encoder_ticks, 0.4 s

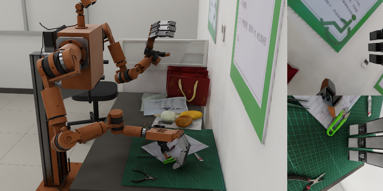R joints 110 -66 -133 -95 -58 53 72, 506 -336 17, -7 -6 -100, -46 89 -3, 48, tips -134 -51 133, -147 -105 130, -125 -135 129, -102 -160 116. L joints -113 -96 -158 96 -127 -122 -66, 460 401 409, 93 2 -38, 38 -2 92, 121, tips -131 38 143, -217 178 106, -191 209 105, -162 233 93. Camera 517 -1776 866, -10 93 -34, 99 10 0
3303,1295,530,967,1384,2652,2866,48,-134,-51,133,-147,-105,130,-125,-135,129,-102,-160,116,763,959,256,3138,606,665,1295,121,-131,38,143,-217,178,106,-191,209,105,-162,233,93

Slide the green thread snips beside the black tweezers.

3302,1296,523,977,1369,2648,2887,32,-135,-54,130,-131,-92,126,-109,-121,126,-87,-145,113,761,965,255,3135,606,665,1294,121,-132,38,143,-216,178,107,-191,208,106,-162,233,93
